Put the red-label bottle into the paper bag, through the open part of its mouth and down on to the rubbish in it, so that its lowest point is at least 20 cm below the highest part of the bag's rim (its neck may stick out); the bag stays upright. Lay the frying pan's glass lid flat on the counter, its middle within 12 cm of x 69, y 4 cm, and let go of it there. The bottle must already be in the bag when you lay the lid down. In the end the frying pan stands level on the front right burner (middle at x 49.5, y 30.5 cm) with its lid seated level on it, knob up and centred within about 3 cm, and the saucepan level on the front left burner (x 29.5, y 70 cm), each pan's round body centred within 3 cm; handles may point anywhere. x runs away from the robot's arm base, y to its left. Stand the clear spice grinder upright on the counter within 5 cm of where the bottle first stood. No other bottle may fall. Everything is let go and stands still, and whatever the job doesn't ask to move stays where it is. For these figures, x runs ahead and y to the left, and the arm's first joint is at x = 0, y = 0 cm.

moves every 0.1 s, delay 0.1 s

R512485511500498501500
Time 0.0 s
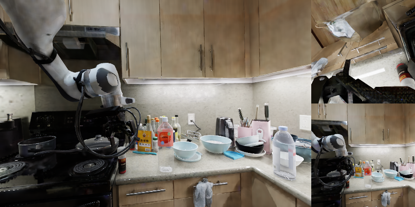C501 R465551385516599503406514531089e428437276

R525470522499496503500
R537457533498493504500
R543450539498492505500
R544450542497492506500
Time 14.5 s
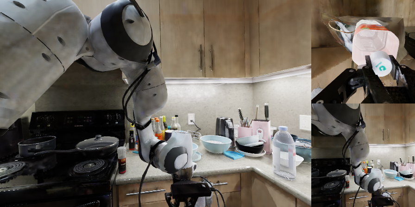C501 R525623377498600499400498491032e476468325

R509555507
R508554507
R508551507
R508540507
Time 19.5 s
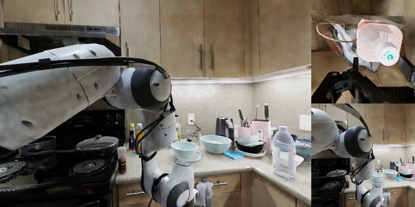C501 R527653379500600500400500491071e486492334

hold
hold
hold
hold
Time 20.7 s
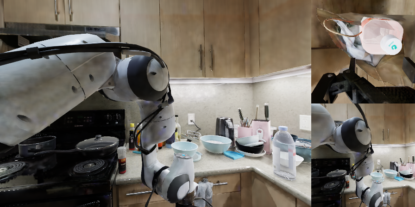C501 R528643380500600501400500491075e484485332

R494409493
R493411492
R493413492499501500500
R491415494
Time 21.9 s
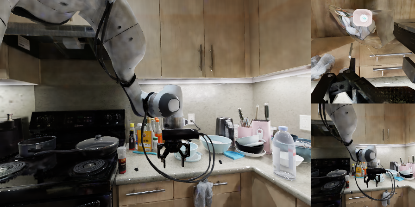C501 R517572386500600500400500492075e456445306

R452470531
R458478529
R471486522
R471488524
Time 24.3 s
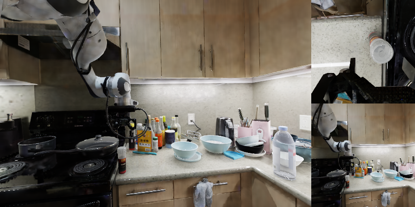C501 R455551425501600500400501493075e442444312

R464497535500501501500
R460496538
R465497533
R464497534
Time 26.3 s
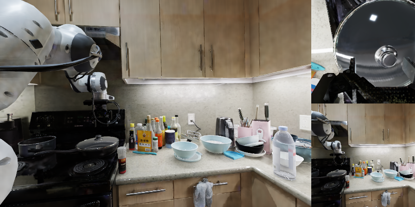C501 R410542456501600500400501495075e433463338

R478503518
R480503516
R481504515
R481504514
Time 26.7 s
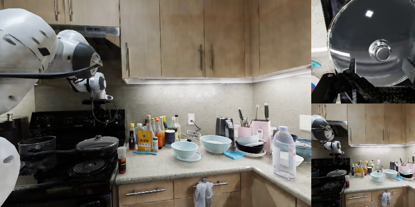C501 R407541459501600500400501495075e431467341

R481504514
R483504512
R485505510
R487506508
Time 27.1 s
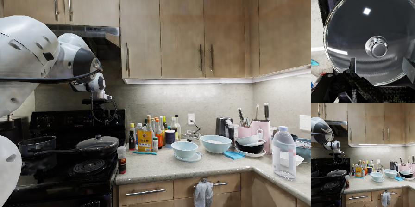C501 R404541461501600500400501495075e430470343

R488506507
R489505506
R489505506
R490505506
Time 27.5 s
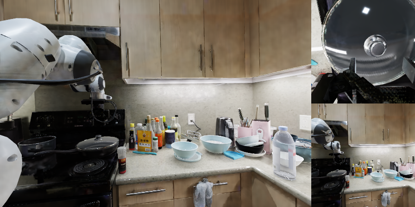C501 R403541462501600500400501495075e429471344

R494503505
R498501503
hold
R502498500
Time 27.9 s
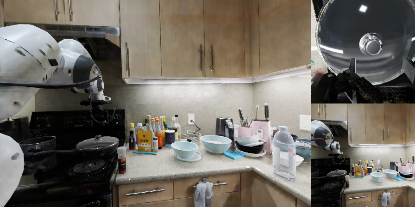C501 R401543463501600500400501494075e428473345

R501498499
R500499498
R499500498
R499500498
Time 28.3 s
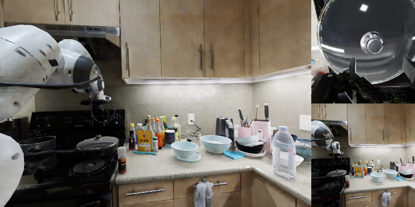C501 R402542463501600500400501495075e428474345

R499500498
R499500498
R499500498
R499500498
R499500498
R499500498
R499500498
R500500498
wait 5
R502514498
R503529497
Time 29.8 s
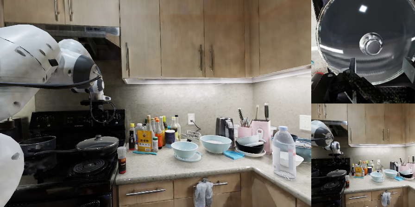C501 R401543463500600500400500494075e428473345

R503535498
R503542499
R503544500
R502539501
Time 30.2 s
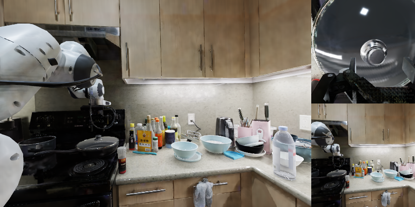C501 R402553461501600499400501493075e429473345

R501526503
R500514504
R499506506
R498503507
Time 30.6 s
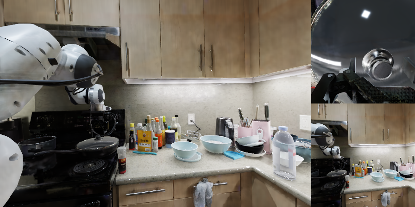C501 R403560460501600498400501493075e429473345

R498502507502501501460
R498502507502501501460
R499502506501501501460
R499503504501501500460
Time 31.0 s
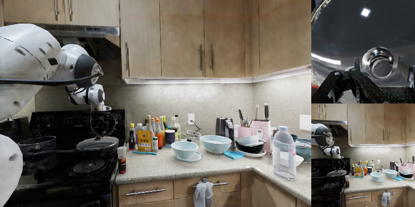C501 R402560461500600499400500493058e429473345

R499503503500501500460
R499503503500501500460
R499503503500501500460
R499503503500501500460
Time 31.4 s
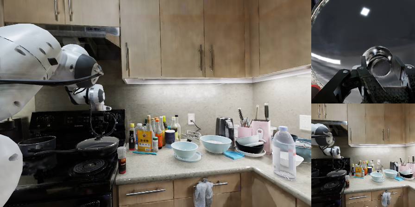C501 R402560461500600500400500493045e429473345

R499503503
R499503503
R499503502
R499503501
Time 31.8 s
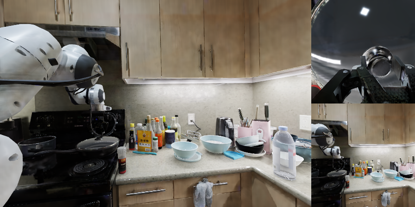C501 R402560462500600500400500495045e429473345

R501485500
R504466499
R518461496500500500490
R531456493500501500490
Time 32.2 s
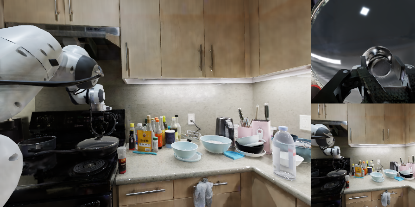C501 R403559462500600500400500495045e430474345

R539455490
R546460484500501500490
R547464480
R547470475499500500490
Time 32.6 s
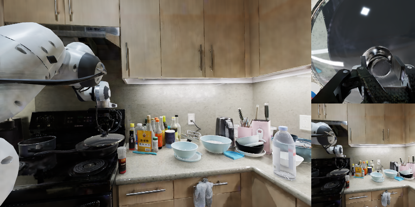C501 R414555463500600500400500499045e434472345

R547473473
R547474473500500500490
R547474474
R547474475501501500490
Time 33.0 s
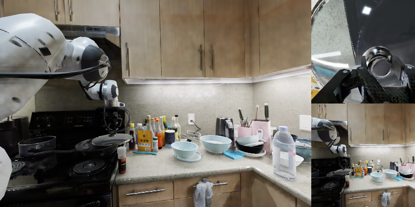C501 R428554460500600498400500501045e439469342

R548474475
R548474476502501500490
R548475476
R548475476502500500490
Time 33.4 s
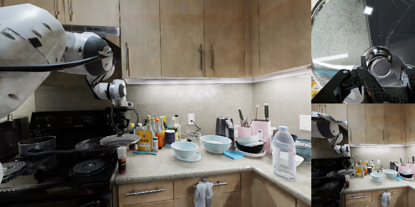C501 R443554457500600498400500504045e444466339

R547475476502500500490
R547474477502501500490
R546474477
R546474477502501501490
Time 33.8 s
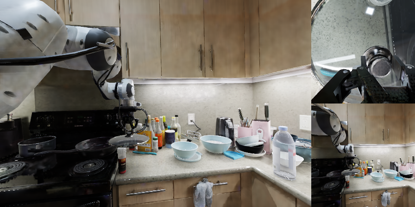C501 R458554453500600498400501507045e448464336

R546474478
R546474478502501500490
R546475479
R545476479502501500490
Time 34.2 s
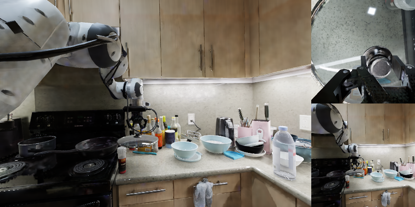C501 R473554450500600497400500510045e452463334

R545477479
R545478480503501501490
R537492483503501501490
R528505486503501500490
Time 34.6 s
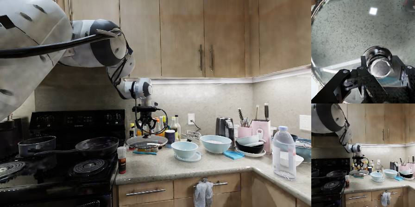C501 R487554446500600497401500513045e456463333

R520514489502501500490
R510523492
R505526495502501500490
R502528496
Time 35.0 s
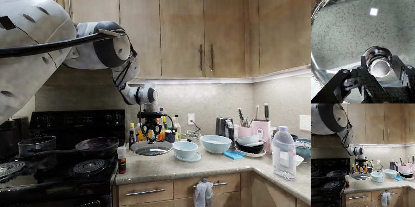C501 R493564443500600498401500515045e459465334

R502528497502502500490
R502527497502503499490
R503524497502503499490
R504511497502502499490
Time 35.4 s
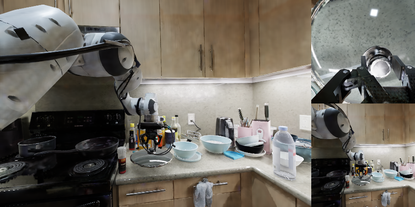C501 R493580443499600498401499517045e461469337

R504506498502502498490
R504500498502502498490
R504498499502502498490
R504496498501502498490
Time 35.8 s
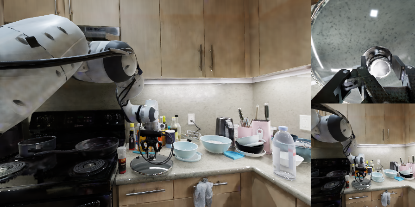C501 R493589443498600498402498518045e462473339

R505494498501501497490
R505492498501501497490
R504494497
R504497497
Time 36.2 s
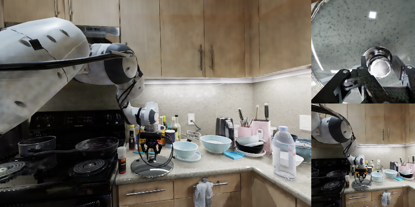C501 R493591443498600499402498520045e462474340

R504500497
R504502496
R503501496
R503501495
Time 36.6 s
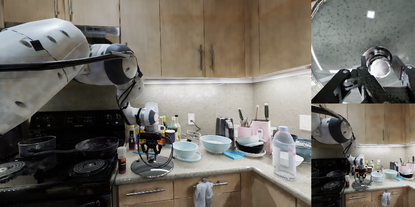C501 R493592444498600500402499520045e462474340

R503501495
R503501495
R503501495
R503501495
R503501495
R503501495
R503501495500501498526
R503501495500501498526
R503501495500501498526
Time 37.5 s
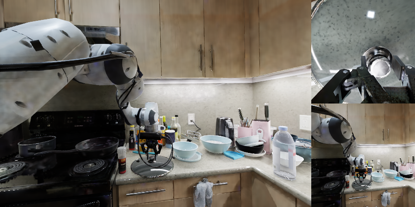C501 R493592444498600500402499520049e462474340

R503499495500500498519
R503495495500500498510
R502492497
R501491497
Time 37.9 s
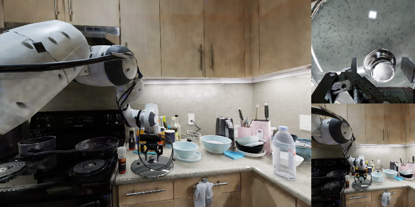C501 R494594443500600500402500521071e462475340

R500492496
R499493496
R498496496
R498499497
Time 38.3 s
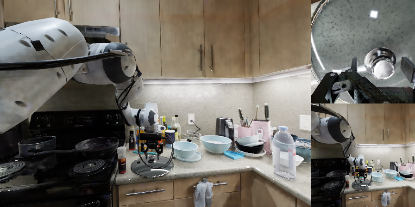C501 R494592443501600500402501520071e461474340

R499501498
hold
R500478501500502502500
R500454501501504502500
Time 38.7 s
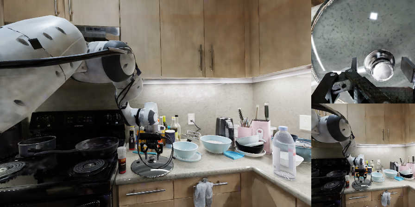C501 R494591442501600500402501521071e461472339

R499433501501507504500
R499420500501510505500
R487421498502512506500
R476427497503514507500
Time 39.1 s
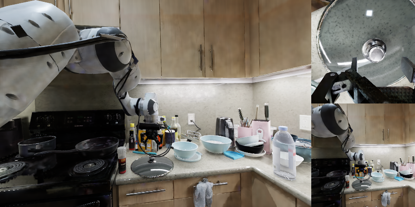C501 R493574443499600502404498528071e459466335

R463451495502513507495
R454472493501512507495
R449488491501510506500
R461497493500507505500
